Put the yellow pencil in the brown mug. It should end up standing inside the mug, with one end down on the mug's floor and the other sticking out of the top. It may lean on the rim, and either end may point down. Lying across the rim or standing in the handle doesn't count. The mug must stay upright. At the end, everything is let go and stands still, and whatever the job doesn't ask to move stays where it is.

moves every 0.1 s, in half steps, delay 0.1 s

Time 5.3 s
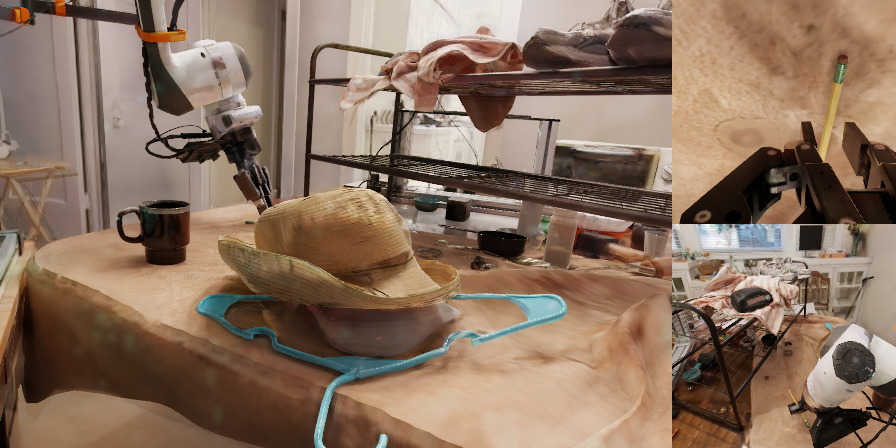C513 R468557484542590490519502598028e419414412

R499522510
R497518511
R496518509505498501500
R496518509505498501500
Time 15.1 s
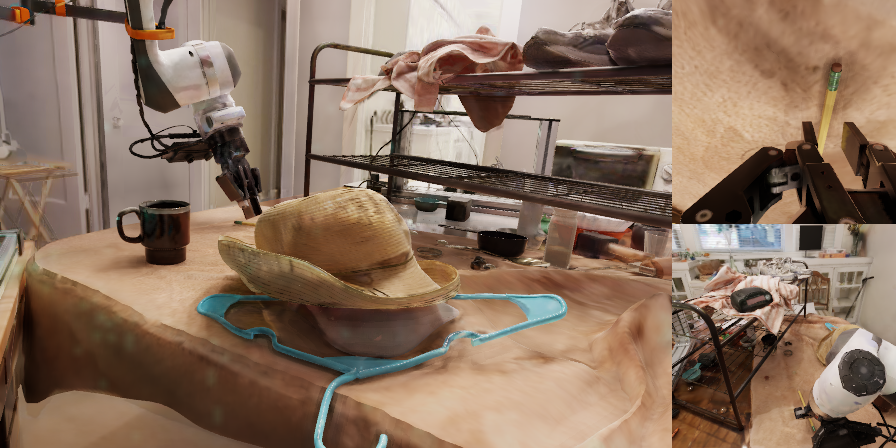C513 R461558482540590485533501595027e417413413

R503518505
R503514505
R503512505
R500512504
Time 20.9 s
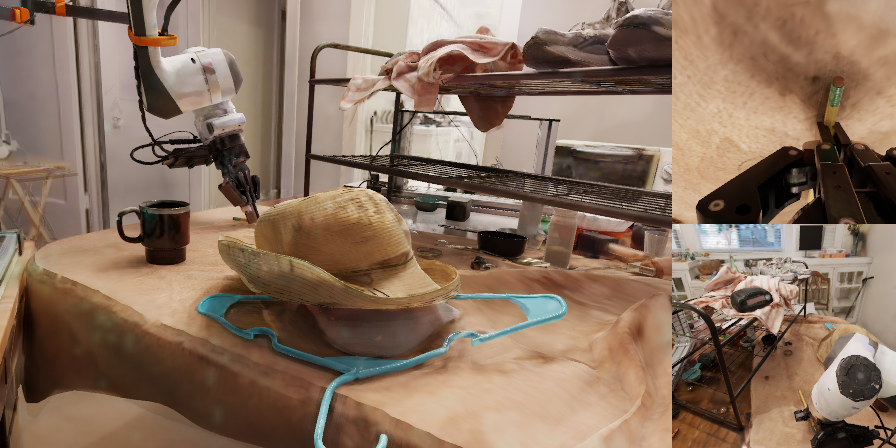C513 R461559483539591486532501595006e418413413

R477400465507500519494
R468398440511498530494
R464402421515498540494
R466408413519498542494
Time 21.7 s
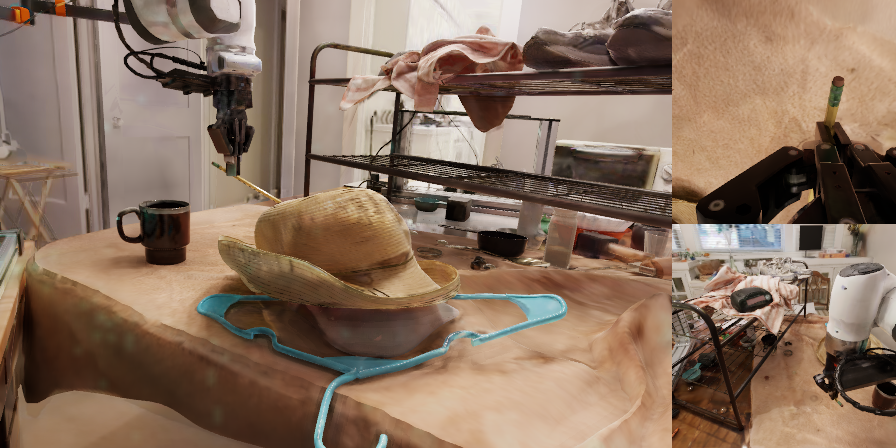C513 R452533469501600497533502594006e399397392

R466412417517498539494
R467414419517500539494
R469418418518500541494
R471422417518502541494
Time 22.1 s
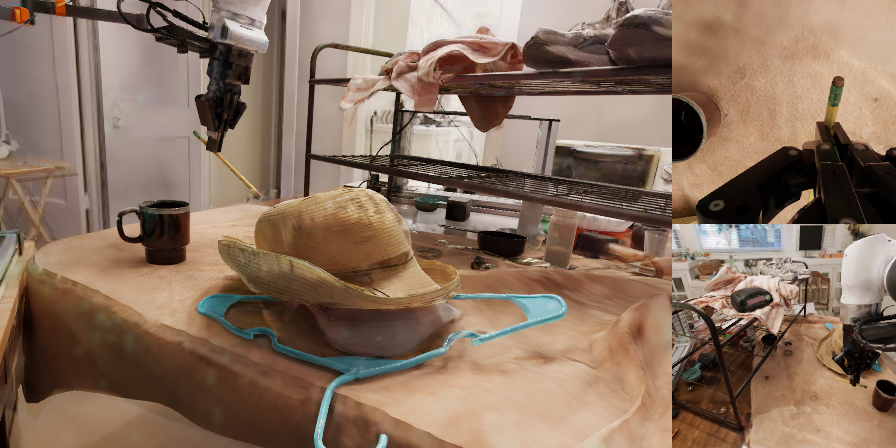C513 R445521457477597506532502595006e385393386

R471430417518502541494
R472438419517502539494
R480454437513502529494
R480464437511504530494
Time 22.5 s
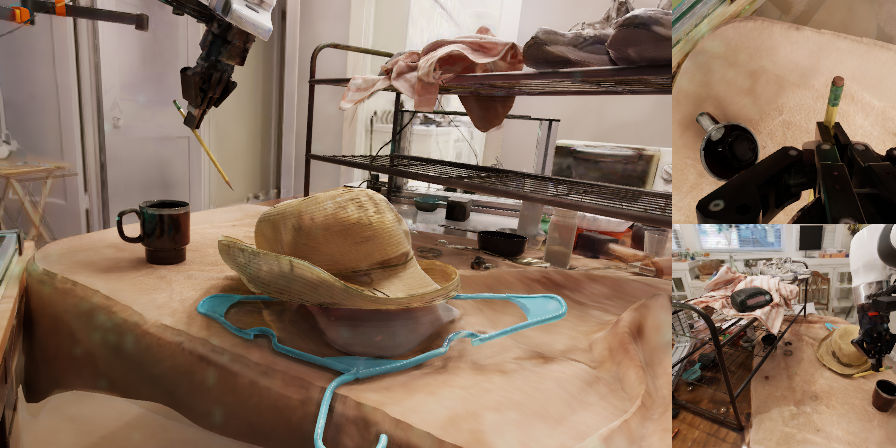C513 R440511445456589513531501595006e379392382

R477470435511504530494
R478476436509504527494
R483482438508504525494
R486488446506504522494
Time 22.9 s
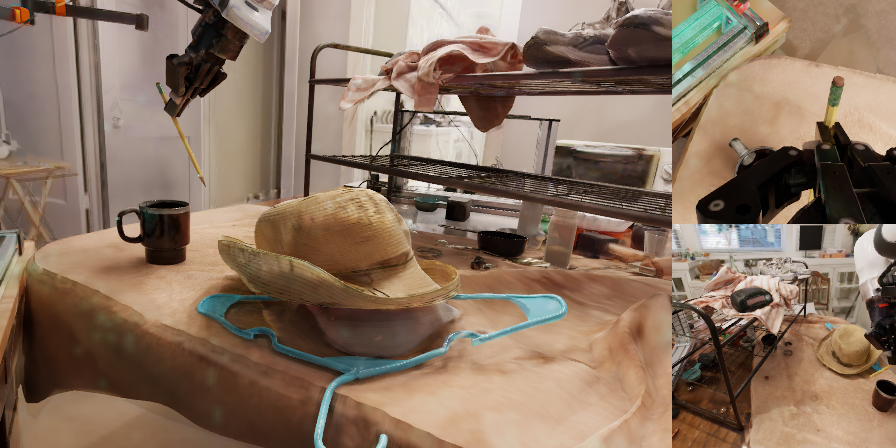C513 R435507435443580518530500595006e379392380

R488492453504504519494
R492496460504504514494
R497498464502504511494
R500500469501504509494
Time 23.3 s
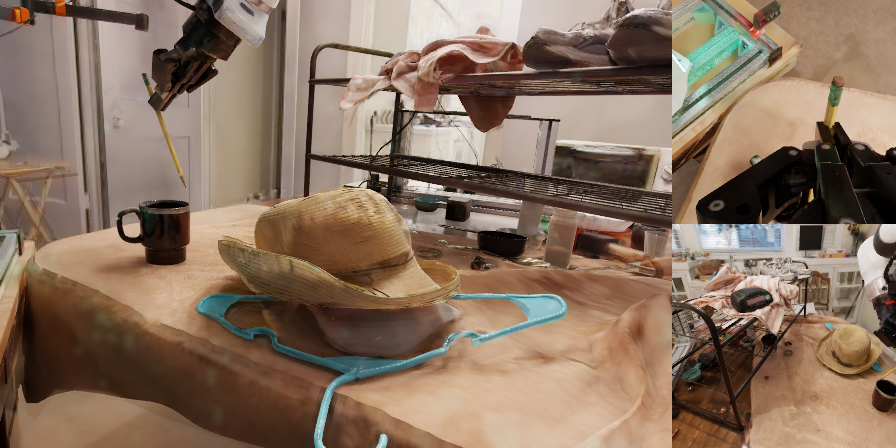C513 R431505429435573521530499595006e380392379

R501500471499504510494
R501502471498504508494
R503502470498504508494
R505504469498504508494
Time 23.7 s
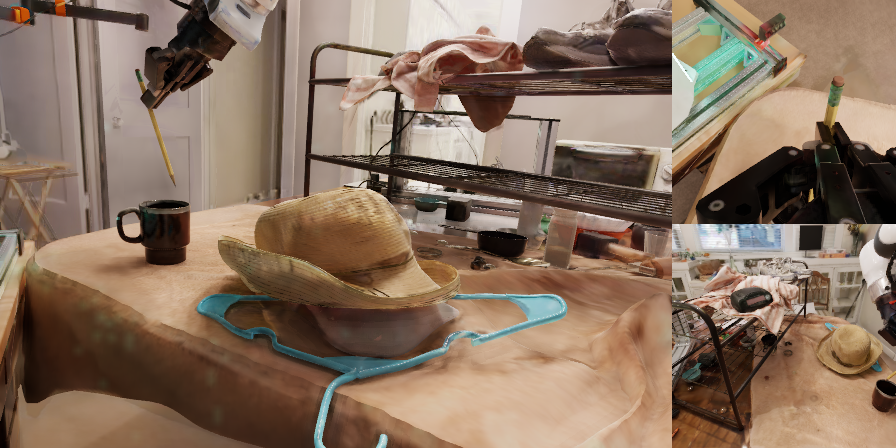C513 R430504427432570523530498595006e380392379

R507506473497504507494
R510506478496504505494
R512508481495502503494
R511506484
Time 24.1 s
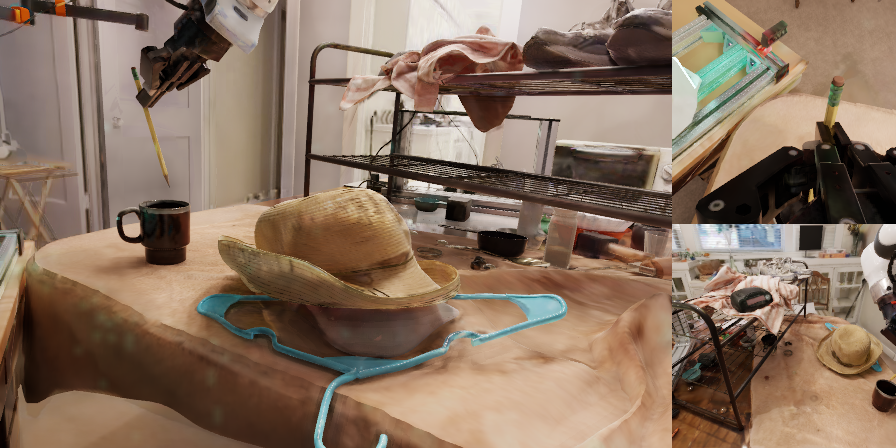C513 R429504425431568524531498595006e381392378

R511506484
R513506483
R511506484
R512504488
R510502497
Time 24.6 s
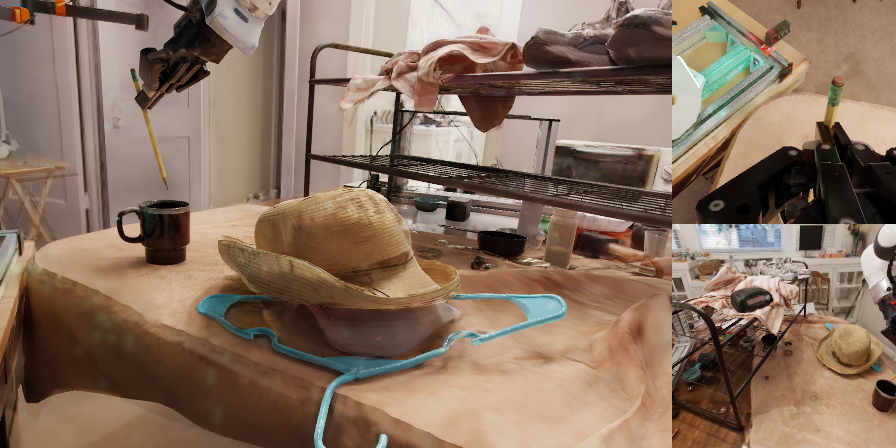C513 R429504423430568523531499595006e382392378

R507500500
R504498502
hold
hold
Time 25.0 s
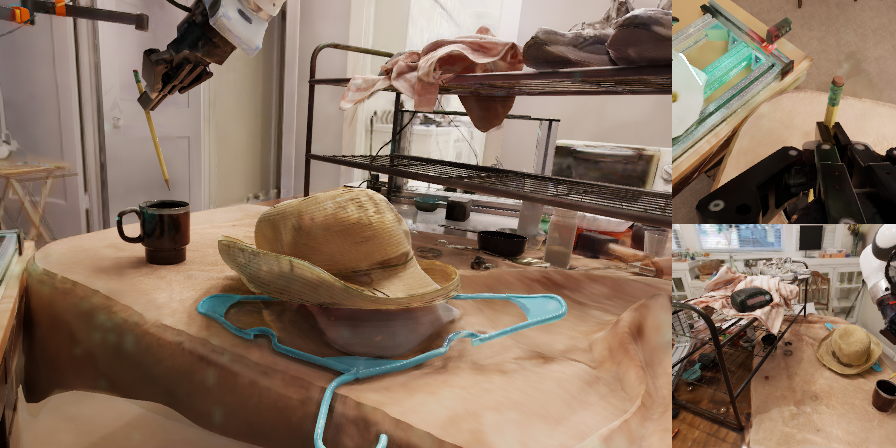C513 R431505423430568523531500595006e383392378

hold
hold
hold
R498520501
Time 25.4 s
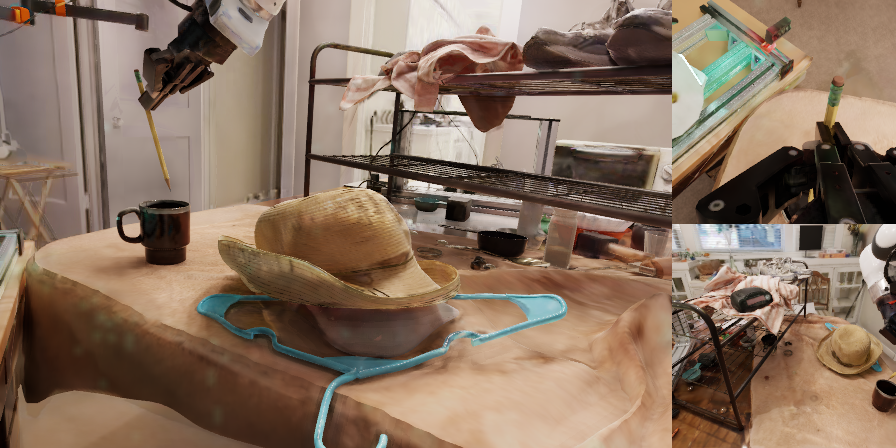C513 R431504423430568523532501595006e383392378

R498542501
R498572501
R499590503
R498590501
R497582502
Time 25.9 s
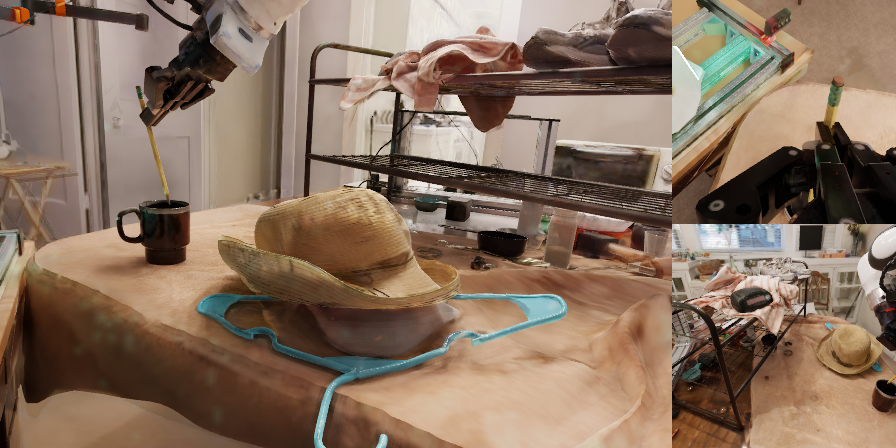C513 R431512423430568523533502594006e388392379

R499570503505496497494
R499560503505496497494
R499550503504496495494
R498544501504496495494
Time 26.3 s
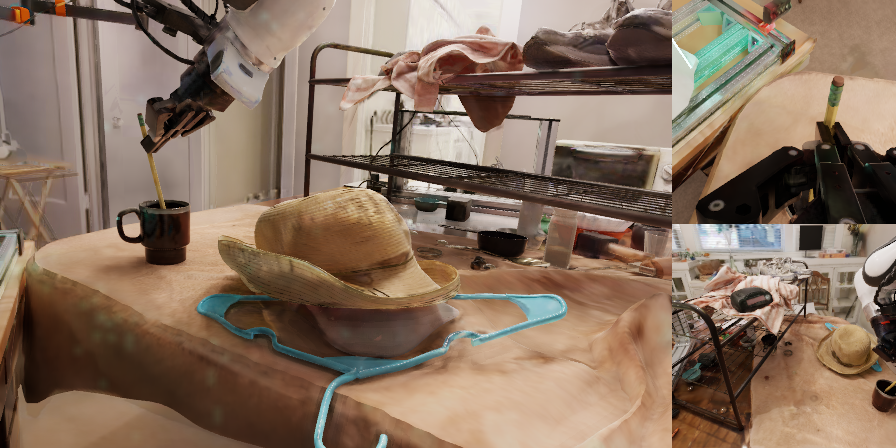C513 R431521423429567523534503594006e395394380

R497532502506496494494
R497530502506496494494
R497530502506496494494
R497530502504496495494
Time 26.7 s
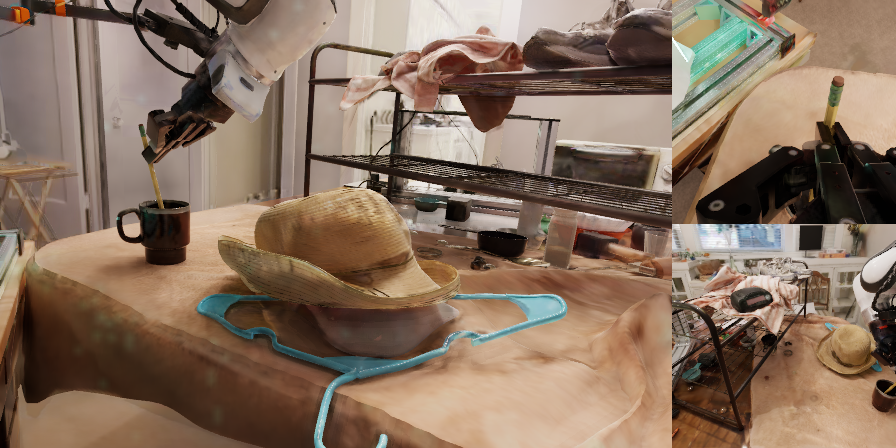C513 R431524423429567523533503594006e398394380

R496532500504496495494
R496530500504496495494
R496524500506496494494
R496520500506496494494
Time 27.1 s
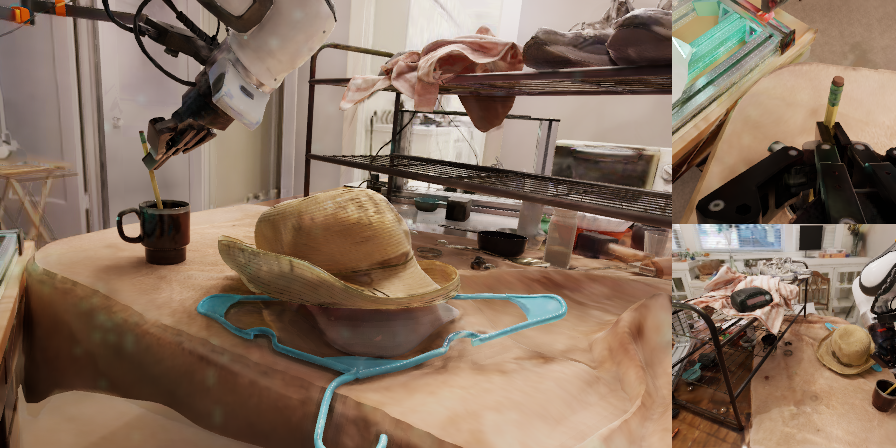C513 R431526423429567523533503594006e400395380

R496516500506496494494
R496514500504496495494
R496514500503496493494
R496510500504498495494
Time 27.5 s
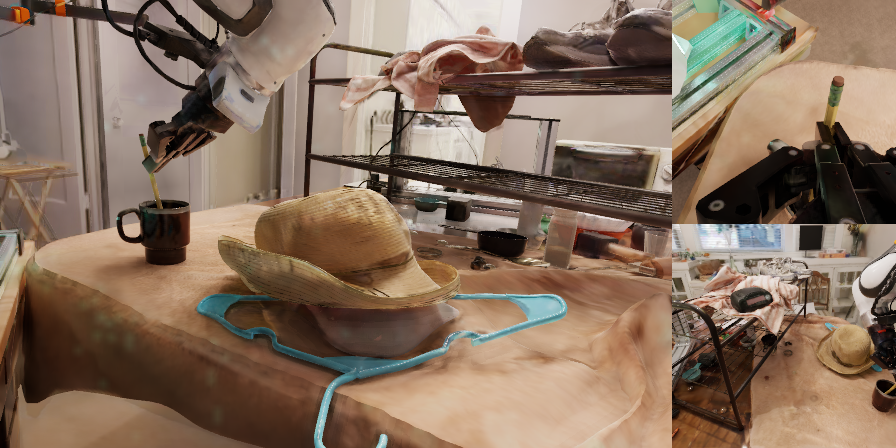C513 R431528423429567523533502595006e401395381

R497506502
hold
hold
R500496504
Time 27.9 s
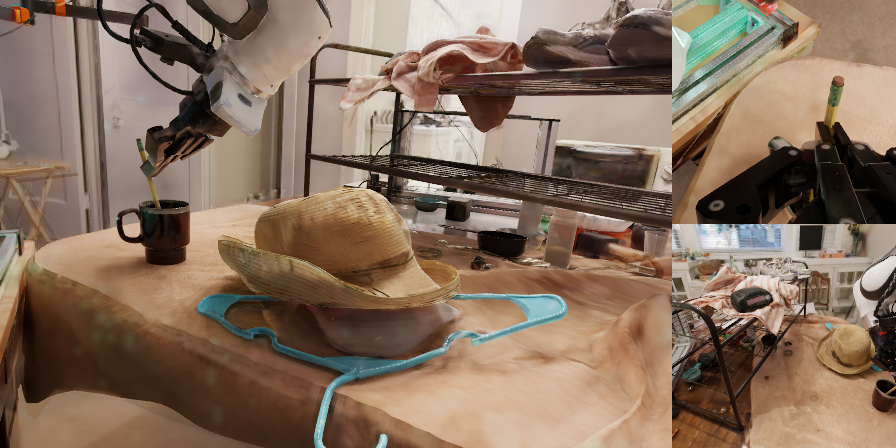C513 R431529423430568522531501595006e401395381

R500496504
R500496504
hold
hold
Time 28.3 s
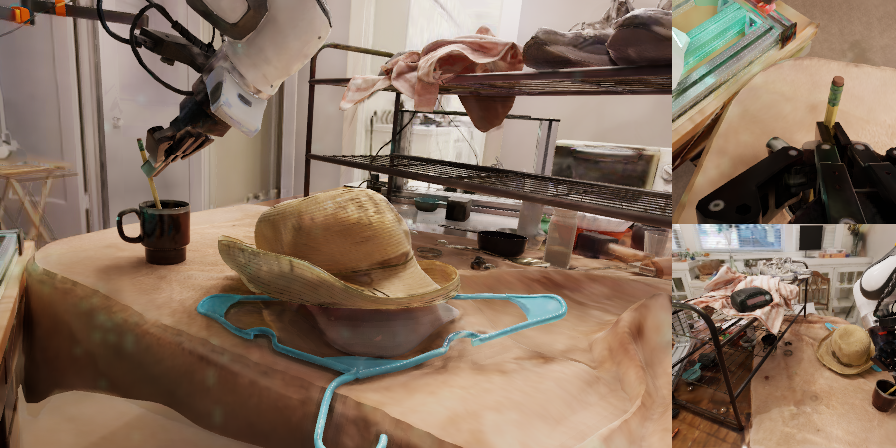C513 R431529423430568523532500595006e401395381

R500498500499500498530
R499498498499500498530
R499498498500500500529
R499500498498500501519
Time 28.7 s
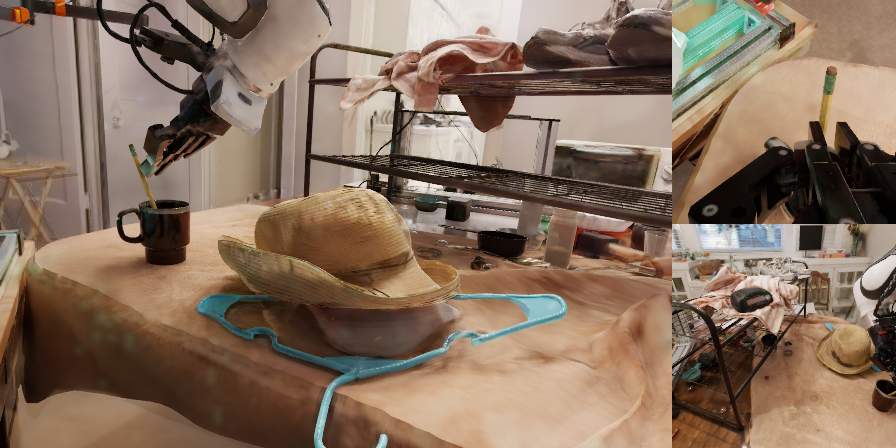C513 R431529423431568523532500595021e400395381

R499500498498500501510
hold
hold
hold
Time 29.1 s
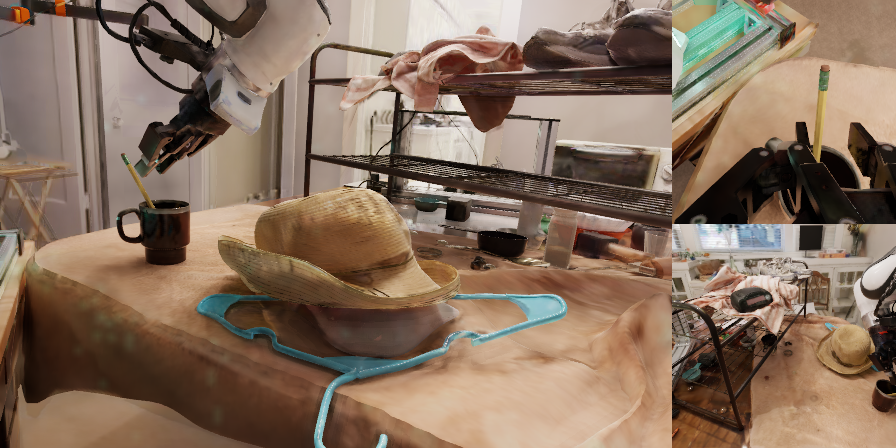C513 R431529423431568523532500595036e400395381

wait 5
R511484495
R523466491
R542434484
R558408476
R562406474
R557414475
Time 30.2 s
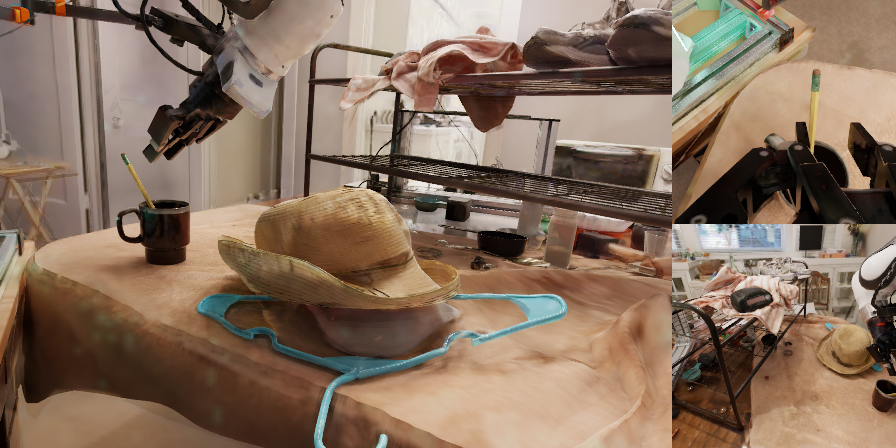C513 R436521422431568523531500595036e398394380

R537444480
R520468483
R508486486
R504494488
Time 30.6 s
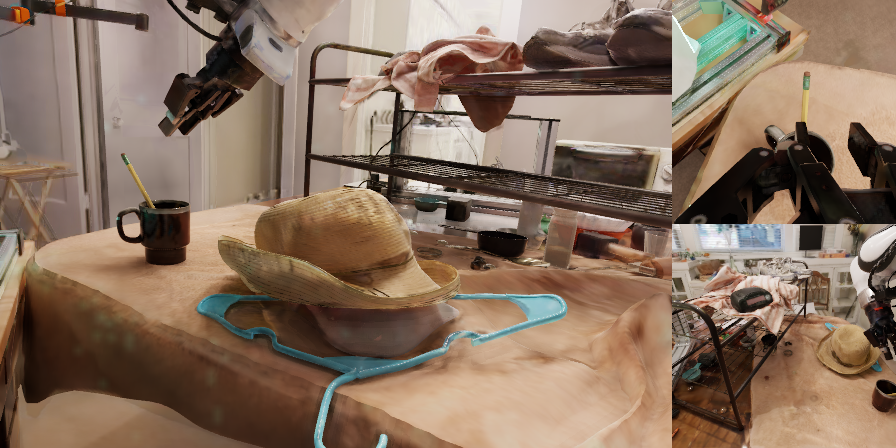C513 R441513421431569523532499595036e396394379

R504494488
R504494488
R505496490
R506496494
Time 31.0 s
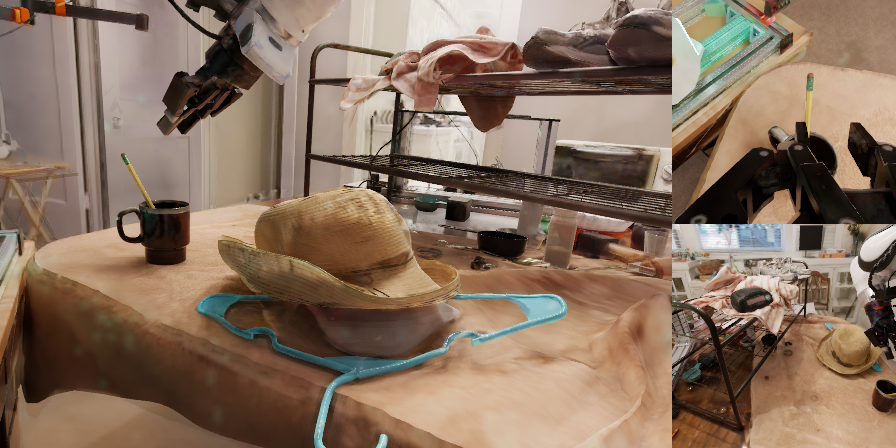C513 R441512420431568523532500595036e396394379

R505500497
hold
hold
R499504503
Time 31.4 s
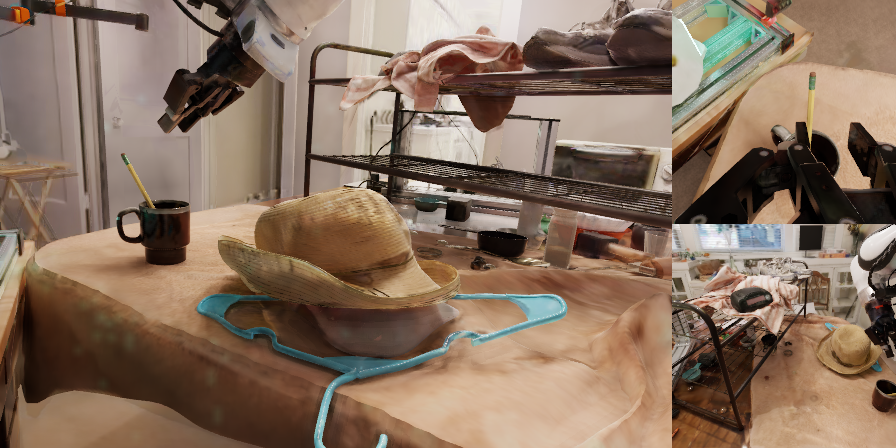C513 R441512419431568523532501595036e396394379

R499502503
hold
hold
hold
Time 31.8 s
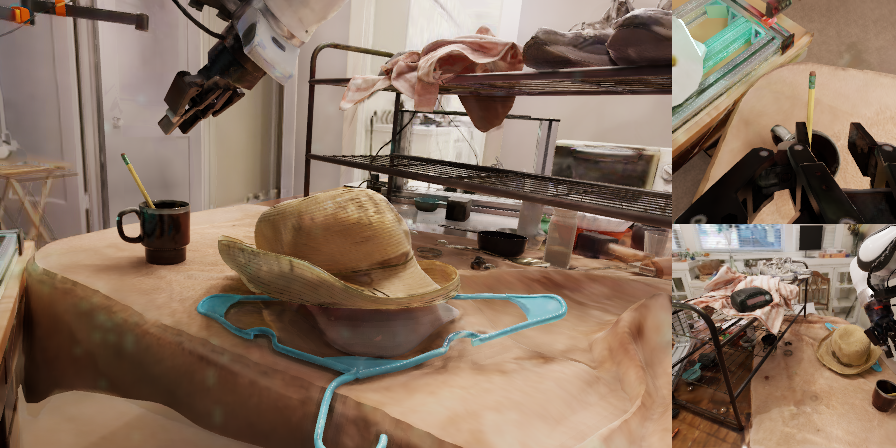C513 R441512419430568523532501595036e397394379

hold
hold
hold
hold
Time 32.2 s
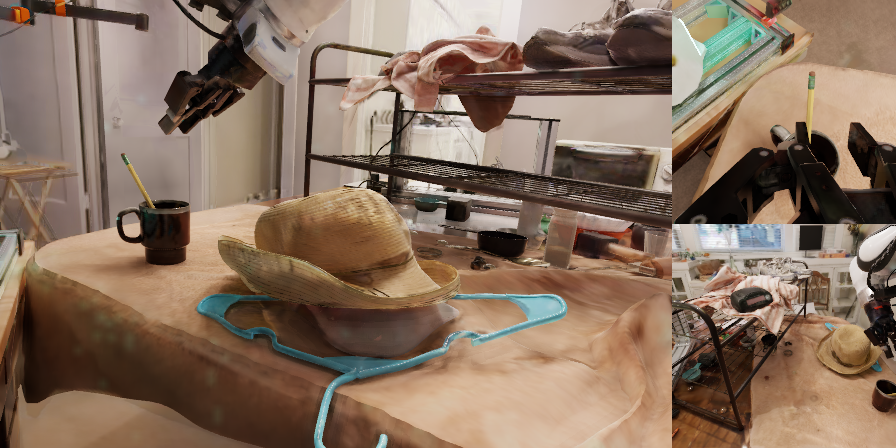C513 R441512420430568523532501595036e397394379

hold
hold
hold
hold
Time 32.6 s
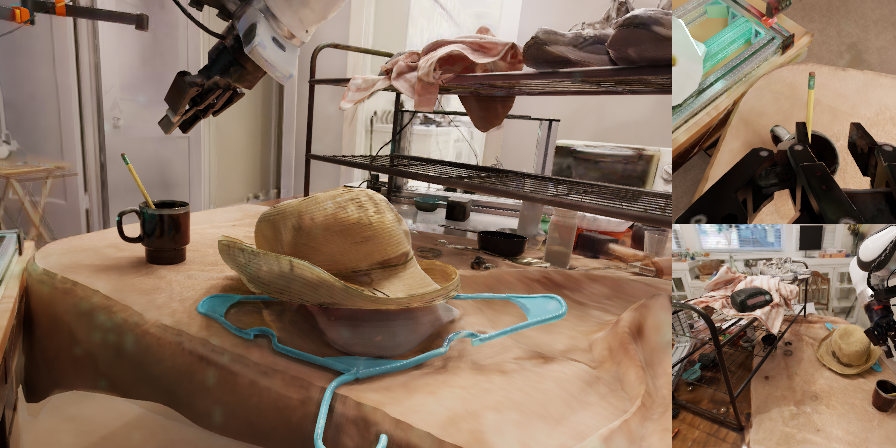C513 R441512420430568523532501595036e397394379

hold
hold
hold
hold
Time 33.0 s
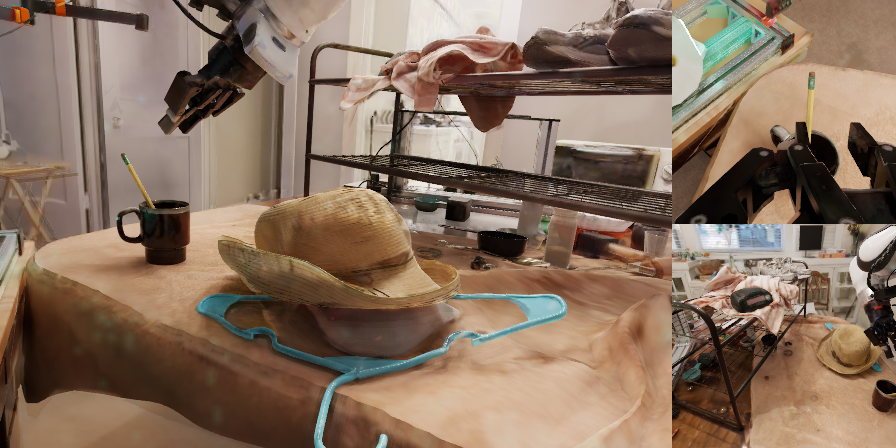C513 R441512420430568523532501595036e397394379

done
